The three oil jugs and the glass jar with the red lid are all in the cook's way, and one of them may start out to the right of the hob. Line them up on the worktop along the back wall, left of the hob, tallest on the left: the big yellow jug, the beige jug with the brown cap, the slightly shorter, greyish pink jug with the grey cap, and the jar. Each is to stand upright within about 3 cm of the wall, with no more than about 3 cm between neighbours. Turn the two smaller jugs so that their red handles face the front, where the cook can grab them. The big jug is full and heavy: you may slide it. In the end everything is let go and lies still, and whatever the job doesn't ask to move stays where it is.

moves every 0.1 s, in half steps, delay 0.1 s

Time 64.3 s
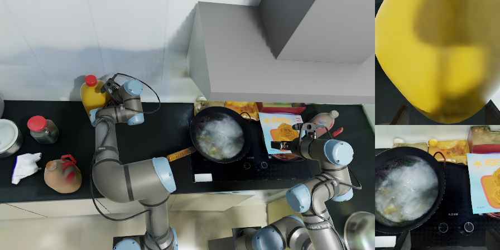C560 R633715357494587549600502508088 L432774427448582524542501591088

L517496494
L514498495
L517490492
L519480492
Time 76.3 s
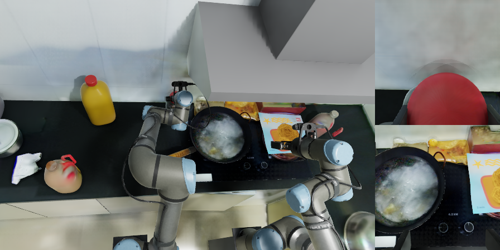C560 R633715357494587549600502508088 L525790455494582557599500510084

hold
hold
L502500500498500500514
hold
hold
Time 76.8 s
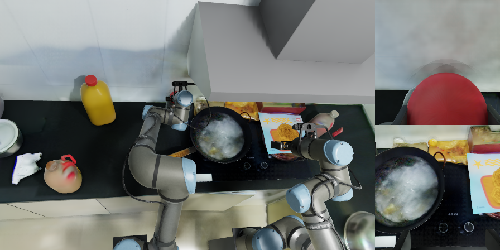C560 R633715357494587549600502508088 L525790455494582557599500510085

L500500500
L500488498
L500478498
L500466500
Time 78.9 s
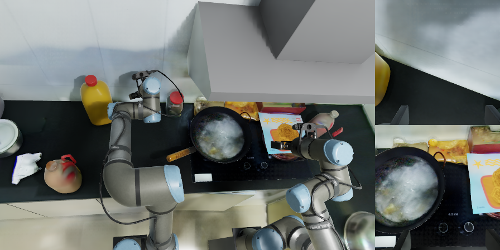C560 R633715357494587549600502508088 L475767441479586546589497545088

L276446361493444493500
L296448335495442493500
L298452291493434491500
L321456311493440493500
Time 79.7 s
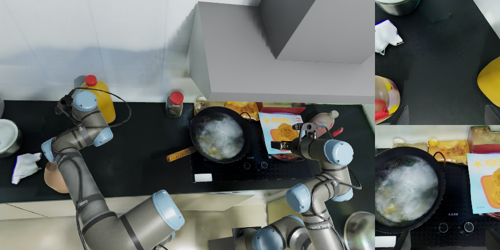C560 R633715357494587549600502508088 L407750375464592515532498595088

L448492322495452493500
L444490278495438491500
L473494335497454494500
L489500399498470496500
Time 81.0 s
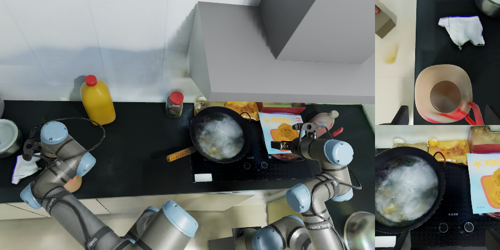C560 R633715357494587549600502508088 L391760333466594497492500600088

L492526499
hold
hold
hold
L500500500500500500460
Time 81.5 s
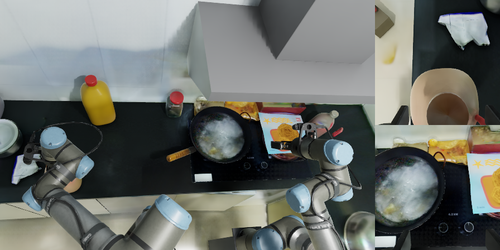C560 R633715357494587549600502508088 L390763333466594497492500600088

L500500500500500500460
L500500500500500500460
L500500500500500500460
L500500500500500500460
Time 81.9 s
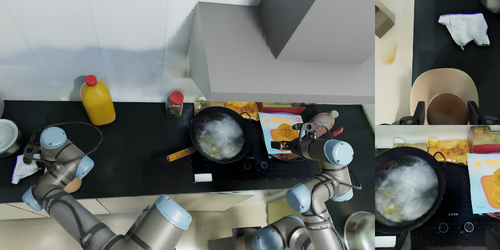C560 R633715357494587549600502508088 L390763333466594497492500600050

L500500500500500500460
L500500498500500500460
L500500498500500500460
L500500498500500500460
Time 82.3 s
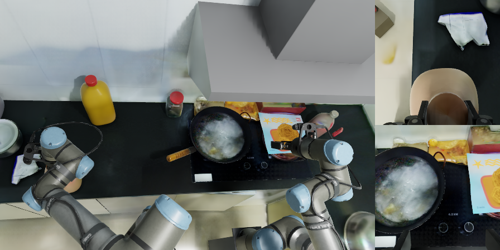C560 R633715357494587549600502508088 L390763333466594497492500600045

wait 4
L500488500
L500476500
L500466500
L496458504
L496456504
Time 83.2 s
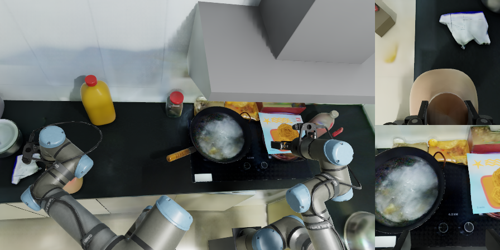C560 R633715357494587549600502508088 L391760332467594496492501600045

L496464504
L496476504
L496488504
L496490504
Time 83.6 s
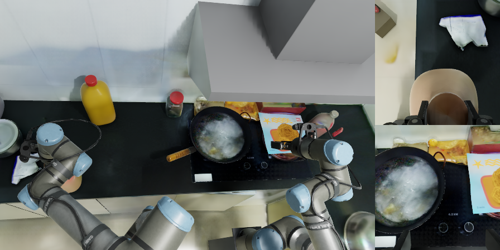C560 R633715357494587549600502508088 L391756332467594497492501600045

L496490504
L498492502
L498494502
hold
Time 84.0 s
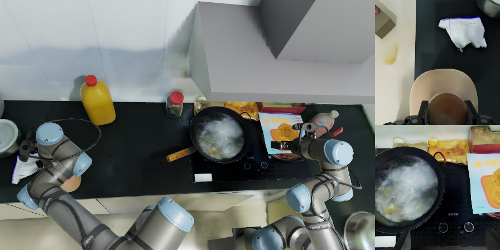C560 R633715357494587549600502508088 L390755332466594497492500600045

hold
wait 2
L505502507500504500490
L516502522500514500490
L532504545498530498490
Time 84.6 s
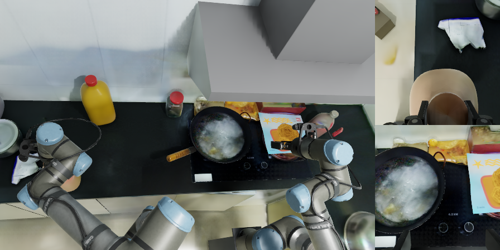C560 R633715357494587549600502508088 L391755334466594498494500600045

L552506567499546494490
L570508587499558494490
L587506600499570494490
L604504608498578496490
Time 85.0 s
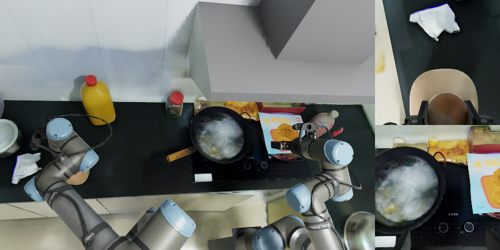C560 R633715357494587549600502508088 L400755345469595506522500598045

L620504612498586496490
L634502611500590496490
L645502608500592498490
L652500598502592498490
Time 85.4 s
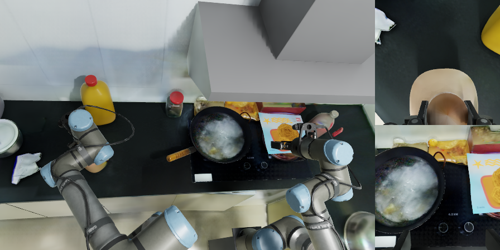C560 R633715357494587549600502508088 L422756365479596520569500573045

L653500586504590500490
L650498574504586500490
L641496561506578503490
L628496548506568501490
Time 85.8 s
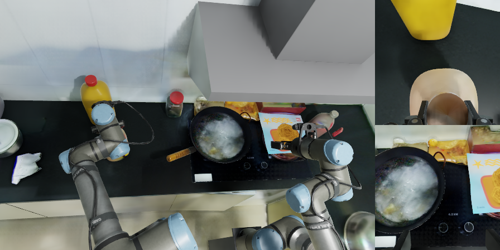C560 R633715357494587549600502508088 L449756380492595530597499526045

L607498534506556501490
L584500524502542500490
L553500515502526502490
L524498506502512500490
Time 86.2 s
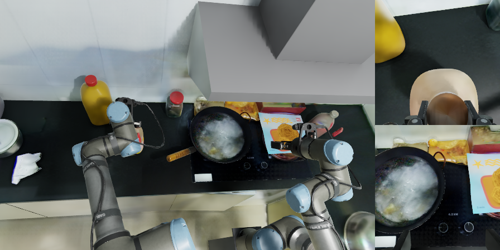C560 R633715357494587549600502508088 L467755386502594534600500493045

L506502501
hold
hold
hold
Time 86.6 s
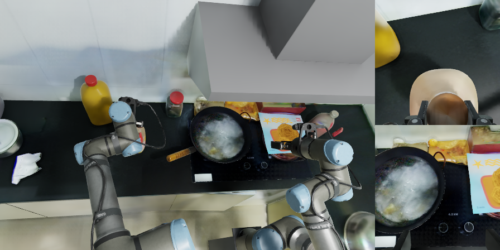C560 R633715357494587549600502508088 L468755387503594534599500490045

hold
L499498506498504500490
L495494528498512500490
L491488557496524502490
L486486587496536502490
L482486607496546502490
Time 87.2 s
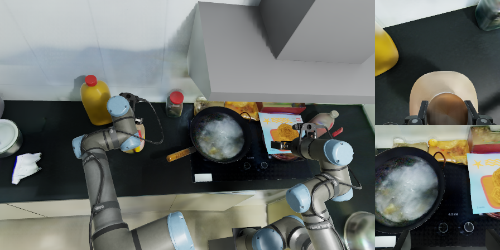C560 R633715357494587549600502508088 L467754393506594532598500480045

L481494621498554500490
L480502627498558498490
L478510627500558498490
L481516621500556498490
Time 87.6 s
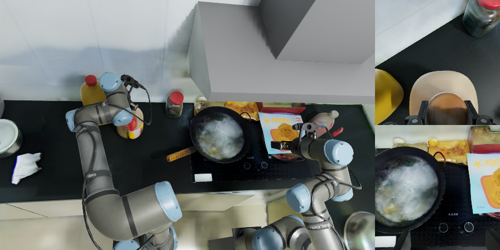C560 R633715357494587549600502508088 L464753414516595528586500449045

L484522607502550498490
L488526591502544498490
L492524568502534498490
L496516542500522498490
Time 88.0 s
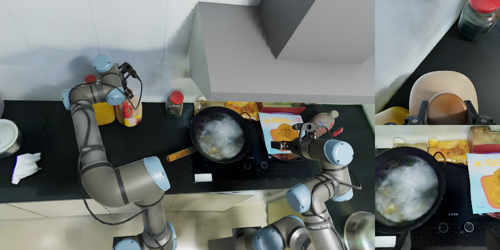C560 R633715357494587549600502508088 L460756433525594523567500426045

L500508518500510498490
L504504504
hold
hold
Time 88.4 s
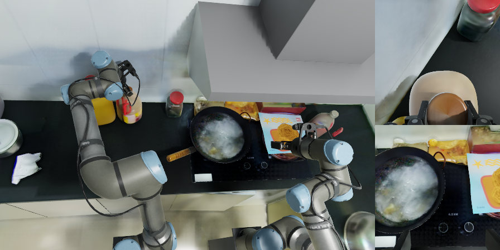C560 R633715357494587549600502508088 L460758437527594521562500421045

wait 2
L495508510500498498490
L486524525501496492490
L479532534501494490490
L484522523501496494490
L493508507
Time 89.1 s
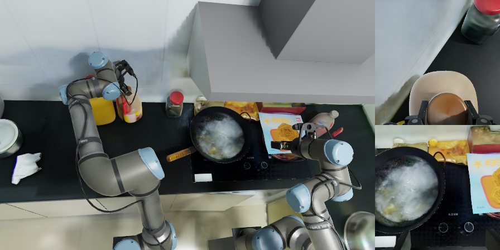C560 R633715357494587549600502508088 L458762441530593522564498423045

hold
hold
hold
hold
L500500502500500500540
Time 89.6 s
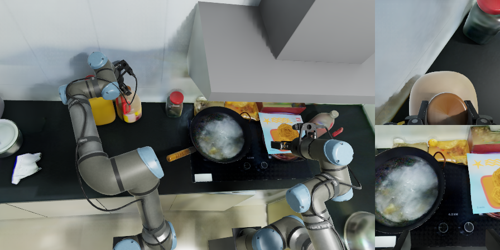C560 R633715357494587549600502508088 L457762441530593522564498423045

L500500502500500500540
L500500500500500500540
L500504498498500500535
L500492496498500500522
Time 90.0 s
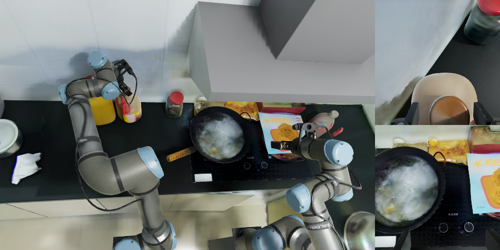C560 R633715357494587549600502508088 L457761441530593523564498423080

L500478498498500500508
L500470500
L500466500
L500468500
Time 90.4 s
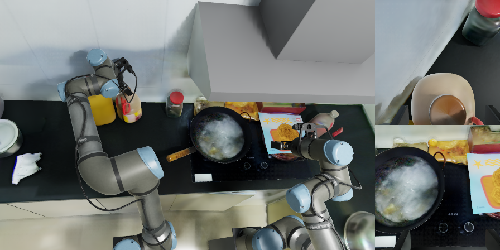C560 R633715357494587549600502508088 L457757441530593522564498423088

L500476498
L500486500
hold
hold
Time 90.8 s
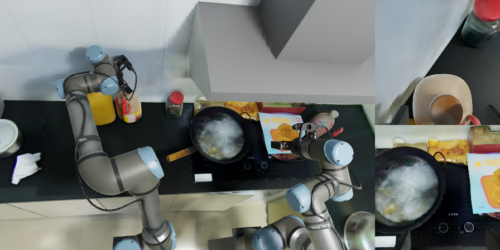C560 R633715357494587549600502508088 L457754441530593522564498423088

hold
L480482494500496500500
L432434480500488500500
L362368451500474500500
L307308414502464500500
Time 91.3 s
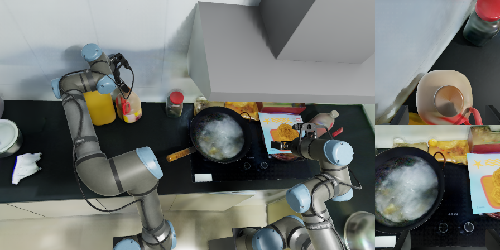C560 R633715357494587549600502508088 L451747439529593523567497426088

L364362431502472500500
L362346403500470500500
L362326369498464500500
L372342382500468500500
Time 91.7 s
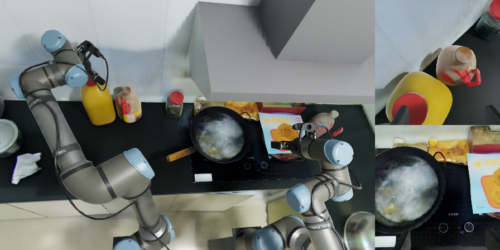C560 R633715357494587549600502508088 L419713420523593529582497443088

L401358372502470500500
L422370366500470500500
L415344335500464500500
L456400391500476500500
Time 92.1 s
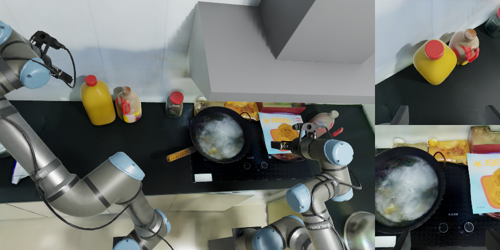C560 R633715357494587549600502508088 L403687395516593534592498461088

L481458448500490500500
L495490487
hold
hold
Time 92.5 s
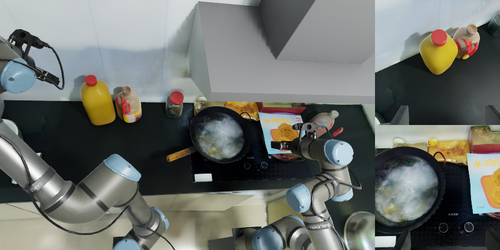C560 R633715357494587549600502508088 L400681389515593534594498465088

hold
R502506500496500500500
R506520503488498501500
R516542505474496504500
R525562508461496510500
R535574509452498520500
R543580512449500531500
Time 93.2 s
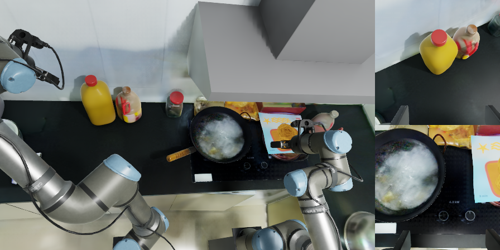C560 R636723357490594533599507509088 L400681389515593534594498465088

R555580515450504542500
R568574522455508554500
R582564528464516563500
R597554535476522568500
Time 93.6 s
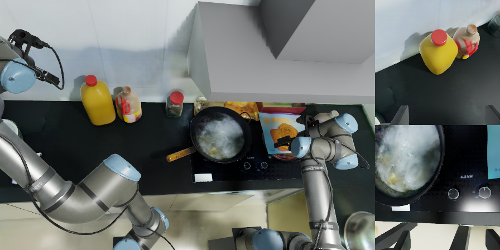C560 R647737360464593505593536500088 L400681389515593534594498465088

R607544538488528567500
R613536539496530560500
R609530532501532550500
R594524525502526538500
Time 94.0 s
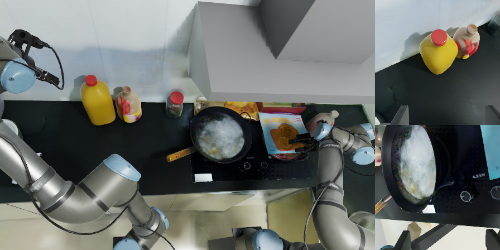C560 R668746368429570509567571481088 L400681389515593534594498465088

R563514514504518524500
R530506507503508510500
R508502501
hold
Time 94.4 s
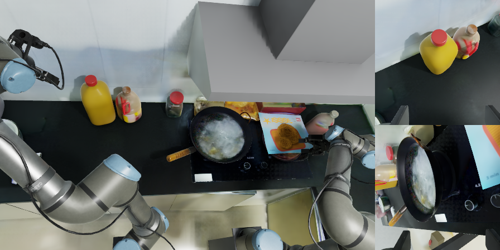C560 R676747369423562516558578477088 L400681389515593534594498465088

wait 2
R505500507502500500500
R524498522508496497500
R550494547517492490500
R580490572526488482500
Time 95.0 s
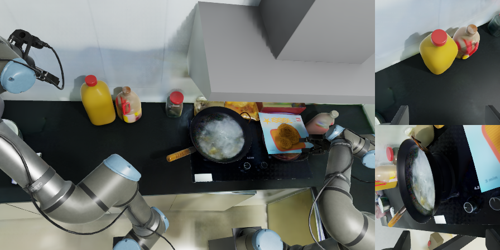C560 R678747372423562517559578480088 L400681389515593534594498465088

R604492590532484477500
R625494604539480471500
R642498614543476468500
R654500617544474464500
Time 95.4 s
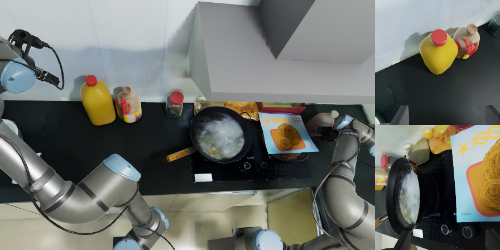C560 R697746388431569523571570502088 L400681389515593534594498465088

R664506616544474462500
R667512610544472458500
R667516602542472458500
R660520589538472457500
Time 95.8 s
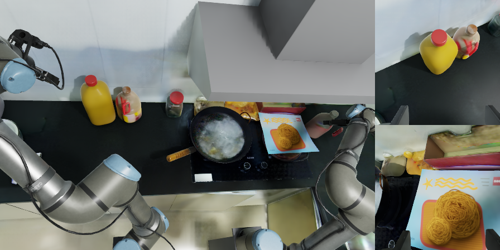C560 R730747411446577534583543536088 L400681389515593534594498465088

R652522576534476459500
R637524563530476461500
R620520551525480464500
R597520537521482470500
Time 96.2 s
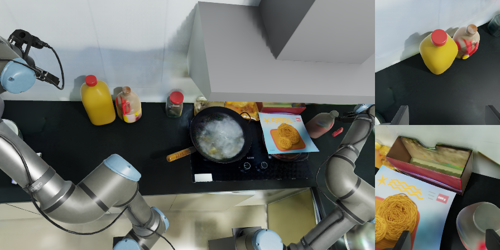C560 R752751422458581542584516552088 L400681389515593534594498465088

R572516525514488477500
R545510514509492487500
R522504506503498494500
R506502501
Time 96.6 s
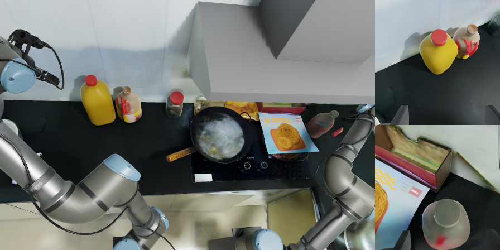C560 R765753426466582546581501559088 L400681389515593534594498465088

hold
hold
hold
hold
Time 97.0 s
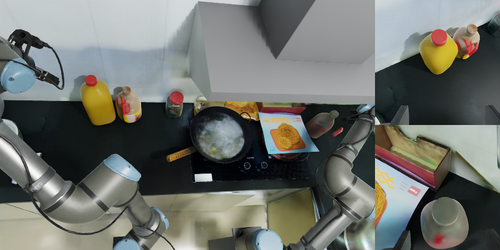C560 R765753426466582546581501559088 L400681389515593534594498465088

R493514513
R476550538500504500500
R461584557500506500500
R459580550500506500500
R476538526
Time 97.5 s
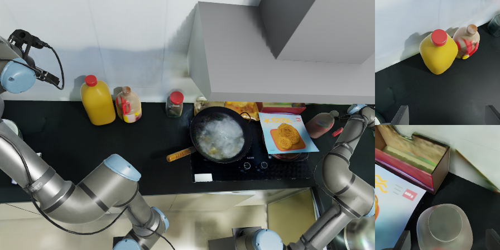C560 R761764433467582547582501557088 L400681389515593534594498465088

R491506507
R498494500
R500494500
R500496500
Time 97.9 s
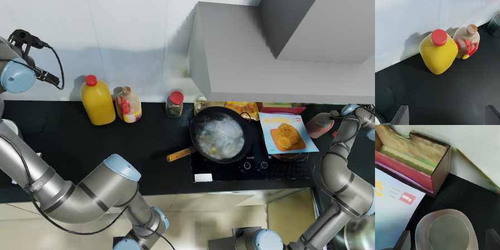C560 R759767435467582547583501556088 L400681389515593534594498465088

R500496500
hold
hold
R500498500500500500460
R500498500500500500460
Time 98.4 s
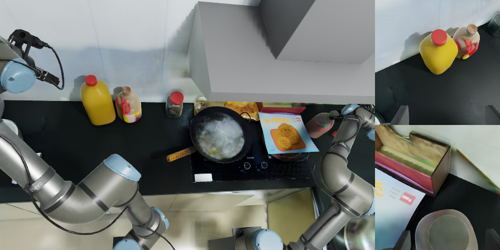C560 R759767435467582547583500556088 L400681389515593534594498465088

R500498500500500500460
R500500500500500500460
R500500500500500500460
R500500500500500500460
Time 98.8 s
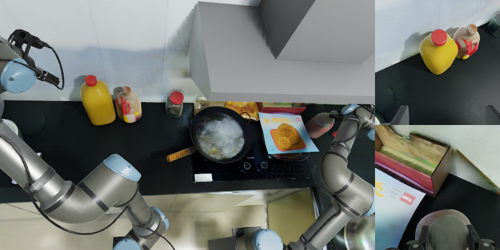C560 R759766435468582547583500556041 L400681389515593534594498465088

R500500500500500500460
R500500500500500500462
R500502500500500500464
R500502500500500500464
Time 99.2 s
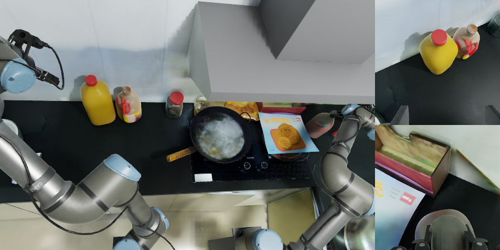C560 R759766435468582547583500556037 L400681389515593534594498465088

R500502500500500500464
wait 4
R500490500
R500476500
R500466500
R500460502
R500462502
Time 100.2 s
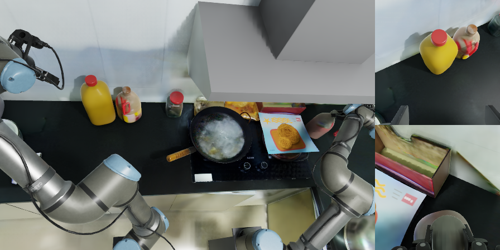C560 R759763434467582547583501556036 L400681389515593534594498465088

R500470502
R502482502
R502492502
R502494504
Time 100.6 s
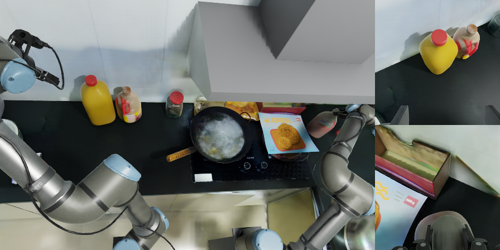C560 R759759434467582547583501556035 L400681389515593534594498465088

R500494502
R500494502
R500494502
R500494502
R500494502
R500494502
R500496500
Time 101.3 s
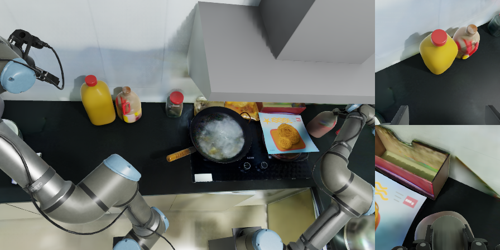C560 R759759435468582547583501556036 L400681389515593534594498465088

hold
hold
hold
hold
